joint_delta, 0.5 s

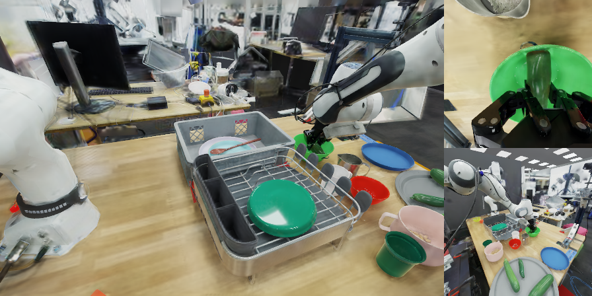R joints 15 62 -18 -78 21 150 -5, 779 6 54, 23 -4 -97, 9 100 -2, 32. Camera 187 572 523, 80 -24 -55, -28 -96 2

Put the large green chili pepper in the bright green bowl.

R483522517531508498492499
